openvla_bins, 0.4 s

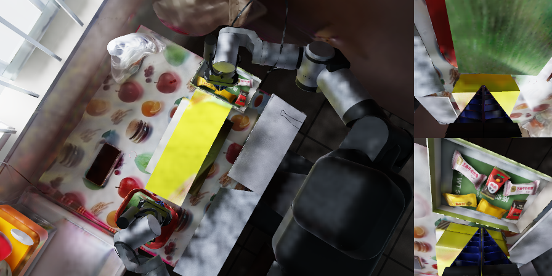R 49 -189 1232, -5 20 98, 99 16 1, 4. L -168 239 1176, 8 -8 99, -89 -46 4, 1. Camera 1302, 0 -7 -100

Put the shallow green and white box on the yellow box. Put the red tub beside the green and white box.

143 103 132 136 120 50 35 136 159 112 118 123 134 23
